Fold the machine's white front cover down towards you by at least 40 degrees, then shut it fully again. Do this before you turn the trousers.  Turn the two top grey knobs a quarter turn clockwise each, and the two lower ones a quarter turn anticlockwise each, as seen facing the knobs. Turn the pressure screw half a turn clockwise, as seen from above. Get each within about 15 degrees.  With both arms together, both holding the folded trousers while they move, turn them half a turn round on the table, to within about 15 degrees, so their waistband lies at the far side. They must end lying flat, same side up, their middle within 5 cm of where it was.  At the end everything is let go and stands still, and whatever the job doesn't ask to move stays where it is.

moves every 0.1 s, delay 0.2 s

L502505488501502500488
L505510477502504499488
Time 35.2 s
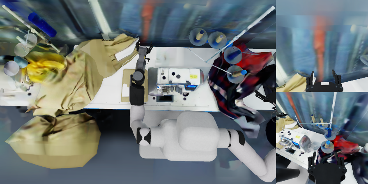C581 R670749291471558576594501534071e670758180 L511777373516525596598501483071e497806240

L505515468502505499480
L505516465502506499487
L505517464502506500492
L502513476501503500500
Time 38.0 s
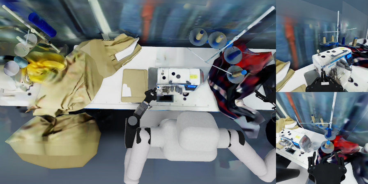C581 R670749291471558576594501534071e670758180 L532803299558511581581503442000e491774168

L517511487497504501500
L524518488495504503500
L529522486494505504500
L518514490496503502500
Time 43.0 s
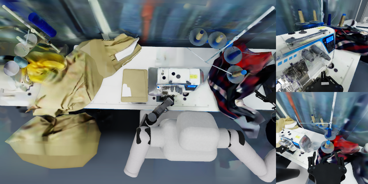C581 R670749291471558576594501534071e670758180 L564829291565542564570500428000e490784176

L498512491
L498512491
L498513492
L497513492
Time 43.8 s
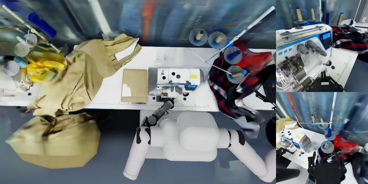C581 R670749291471558576594501534071e670758180 L565832287566541563569500428000e490782174

L496509498
L496508499
L496508499
L496508499
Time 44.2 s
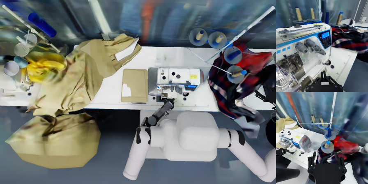C581 R670749291471558576594501534071e670758180 L565833286566542563569499428000e490781174

L496508499
L496508499
L496508499
L496508499
L496508499
L496508499
L496508499
L496508499
L496506500
L496505501
L496502504
L496499507
L496496511
L496495513
L496495514
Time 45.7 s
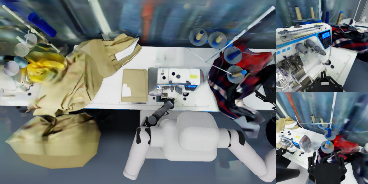C581 R670749291471558576594501534071e670758180 L565832287566543562569499427000e490782175

L496496514
L496497514
L496498515
L496500516
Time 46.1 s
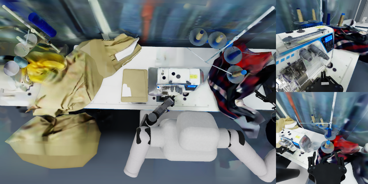C581 R670749291471558576594501534071e670758180 L565829292566543562569499428000e491785178

L496501516
L496503514
L497504513
L497505512
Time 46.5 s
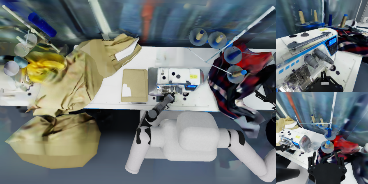C581 R670749291471558576594501534071e670758180 L565827298566542563569500428000e492789181

L497506511
L497506507
L497506505
L498503501
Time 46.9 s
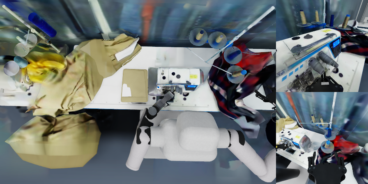C581 R670749291471558576594501534071e670758180 L565827302565542563569500428000e493792184

L498499499
L497496495
L498494492
L496495488
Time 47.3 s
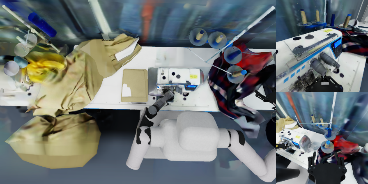C581 R670749291471558576594501534071e670758180 L564827302565543563570500428000e493792184

L495496487
L496497487
L498498492
L497500494
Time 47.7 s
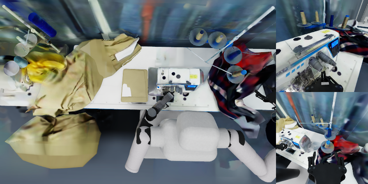C581 R670749291471558576594501534071e670758180 L563825298565543563570500428000e491789181

L497499494
L497499493
L497499492
L496499492
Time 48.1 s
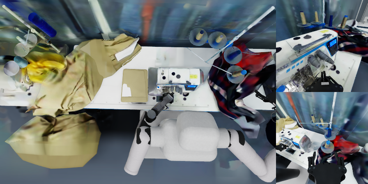C581 R670749291471558576594501534071e670758180 L563824295565544563570500428000e490786178

L497499494
L498499497
L499500499
hold
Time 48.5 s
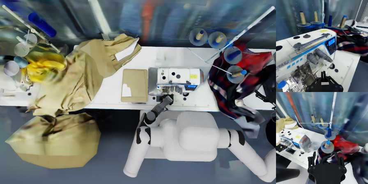C581 R670749291471558576594501534071e670758180 L562824293565544563570500428000e489784177

hold
L499498497504502501524
L498496494508505502524
L495497490512508503519
L494497488515509503500
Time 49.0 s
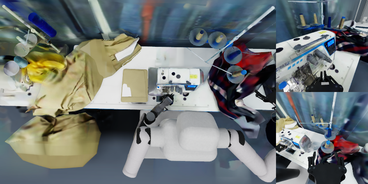C581 R670749291471558576594501534071e670758180 L562822292566540563567505426021e487782176

L493498489515510503500
L493497491515510503500
L492496495516510504500
L492496497516511504500
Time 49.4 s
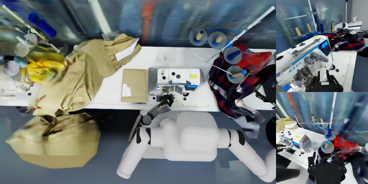C581 R670749291471558576594501534071e670758180 L560819289574527561556525421024e479779177

L492496499516511504500
L493495501516510504500
L494495502517510504500
L495495502517510504500
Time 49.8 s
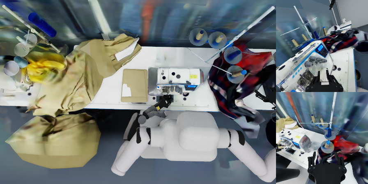C581 R670749291471558576594501534071e670758180 L557816287582517555543545422024e472779182

L496495502517510504500
L497495502517509504500
L498495502517509504500
L499495502517509504500
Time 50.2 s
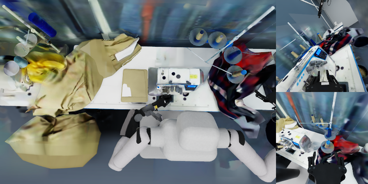C581 R670749291471558576594501534071e670758180 L556813287589509546529566430024e469782188

L500494502517508505500
L500494502517508505500
L501494502518509504500
L501495504518509504500
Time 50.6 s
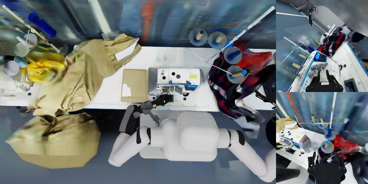C581 R670749291471558576594501534071e670758180 L557811286593505535516582446024e468786193

L501494505517508504500e493507521
L501493505517508504500e490505523
L503495502517509504500
L503495504517509504500
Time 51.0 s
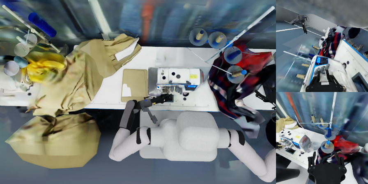C581 R670749291471558576594501534071e670758180 L557809287597503524505594467024e468790200

L503495508517508504500e494506525
L502494510518508504500e488502529
L502498506514507504500
L502498505509505502500
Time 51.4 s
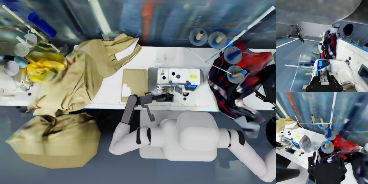C581 R670749291471558576594501534071e670758180 L558807289599505513496600491024e466792208

L501499504504502501500e491496512
L501499503e490494508
hold
hold
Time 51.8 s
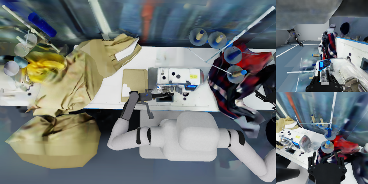C581 R670749291471558576594501534071e670758180 L559806290599506509494600499024e464792213

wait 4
Le489492506
Le478484512
L499501498e474479516
Le474477519
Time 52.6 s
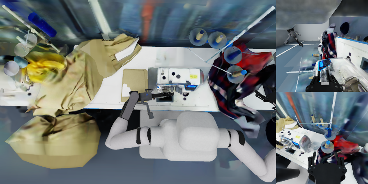C581 R670749291471558576594501534071e670758180 L559806290599506510495600499024e460789216

Le474474522
Le474472524
L498502500e474469527
L497502500e475467529
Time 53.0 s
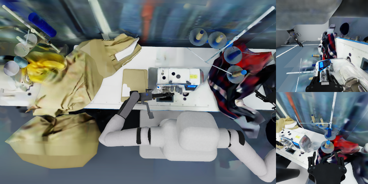C581 R670749291471558576594501534071e670758180 L559806290599505508495600499024e452782223

L496503500e478466530
L496503501e480465531
L495503502e483464532
L494502502e485463534
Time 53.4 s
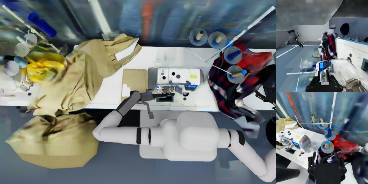C581 R670749291471558576594501534071e670758180 L560806289600505508495600499024e446773231

L494503503e487461536
L494502503e490457541
L492503504e491452546
L490504505500497501500e493447550
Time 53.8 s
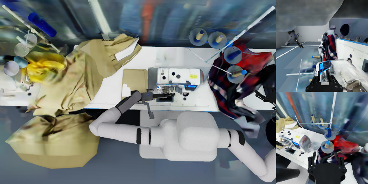C581 R670749291471558576594501534071e670758180 L561805289600505506495600499024e443767239

L488505506500496502500e496441555
L485506507500495502500e499436560
L483507509500495503500e503430566
L480509510500494503500e504431563
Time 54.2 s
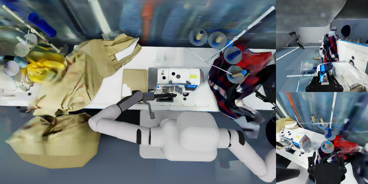C581 R670749291471558576594501534071e670758180 L564804288600503504497600499024e443764245

L478510511500493504500e504434557
L477510512500493504500e503438551
L475511513501493505500e503441544
L473512514501492505500e502445538
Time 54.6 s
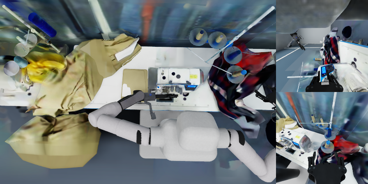C581 R670749291471558576594501534071e670758180 L566803287600501502499600499024e443760251

L471513515501492506500e501449532
L470513516501491506500e500453526
L470512516501491506500e499458520
L471512517501491506500e498463514
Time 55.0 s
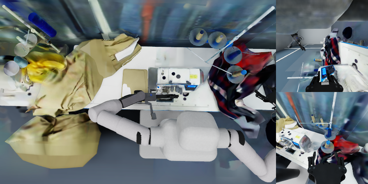C581 R670749291471558576594501534071e670758180 L566804286600501501499600498024e444756257

L472511517502491505500
L474509516502491504500
L478507515501492503500e497479503
L481505513500493502500e499481505
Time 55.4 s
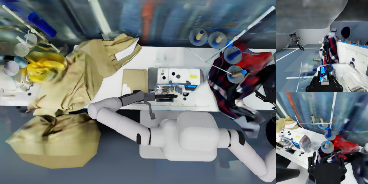C581 R670749291471558576594501534071e670758180 L564805287600504502496600499024e445751261

L482505513501493502500
L481506514501492502500
L481506514500492502500
L486504509500494501500
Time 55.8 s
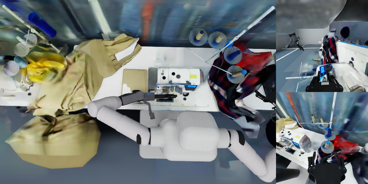C581 R670749291471558576594501534071e670758180 L562805288600504504496600499024e445748262

L491504504500497501500
L495503502
L498501502
L498501501
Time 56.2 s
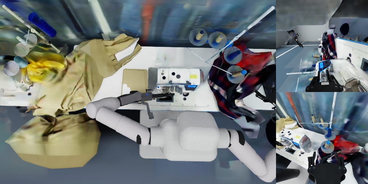C581 R670749291471558576594501534071e670758180 L559806290600506508494600500024e444747261

hold
hold
hold
hold
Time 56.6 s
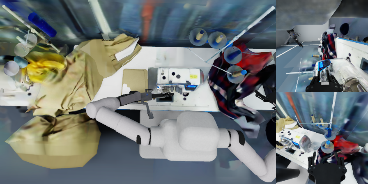C581 R670749291471558576594501534071e670758180 L559806290599506508494600499024e444746261

L500500503
L500500505
L501500506
L501500507
L501499506
L501499506e500505499
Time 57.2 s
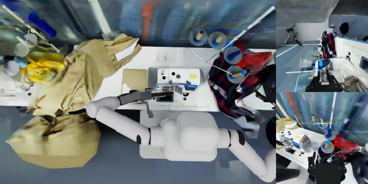C581 R670749291471558576594501534071e670758180 L559807292599506509494600499024e444747261

L501499506e500505499
L500501504
L501501502
L501501500499500500495
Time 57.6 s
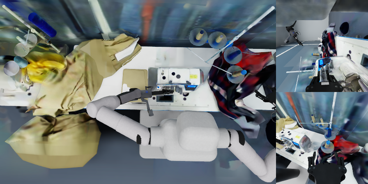C581 R670749291471558576594501534071e670758180 L559806295599506509494600500024e445747262

L501501499499500500495
L501501498499500500492
L501500498500500500492
L501500498500501500495
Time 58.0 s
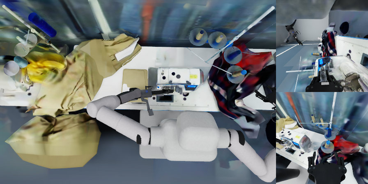C581 R670749291471558576594501534071e670758180 L559806295599506509494600499020e445748262

L501500498500501500495
L501500499500500500506
hold
hold
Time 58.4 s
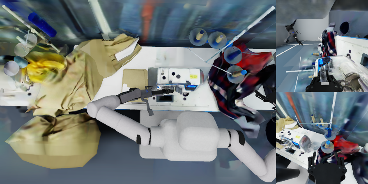C581 R670749291471558576594501534071e670758180 L559806295599506509494600499020e445748262

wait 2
L500500500500501501500
L499499501500501502500
L499499502500501505500
L499499503500501506500
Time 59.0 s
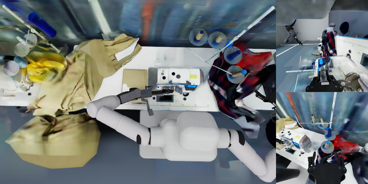C581 R670749291471558576594501534071e670758180 L559806295599507509493600499020e444747261

L499498503500501508500
L499498503501501509500
L499498503501501510500
L499498502501501510500
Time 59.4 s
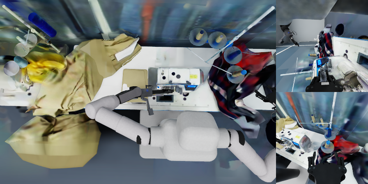C581 R670749291471558576594501534071e670758180 L559807295598518507482598499020e443744260

L499498502501501511500
L499498503501501511500
L500498503501501511500
L500498503501501512500
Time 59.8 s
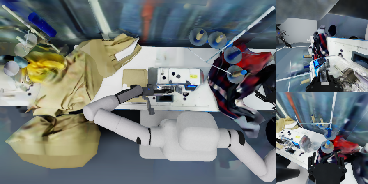C581 R670749291471558576594501534071e670758180 L559807295594533505467594499020e442740258

L500498502502501512500
L500498502502501511500
L500498503501501511500
L500498503501501511500
